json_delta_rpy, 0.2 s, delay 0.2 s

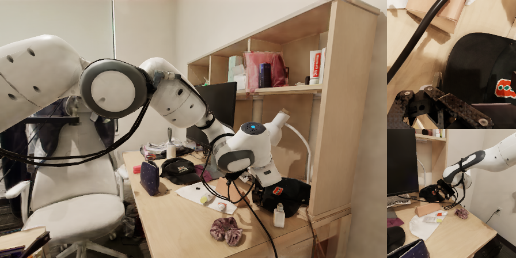R 853 -66 60, 51 19 -84, 79 28 54, 87. Camera 225 -489 418, 55 82 -14, 83 -56 2

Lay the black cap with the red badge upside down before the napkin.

{"arm": {"position": {"x": 0.3, "y": 0.0, "z": 0.2}, "rotation": {"roll": -0.1, "pitch": -0.1, "yaw": 0.0}, "grip": 1.00}}
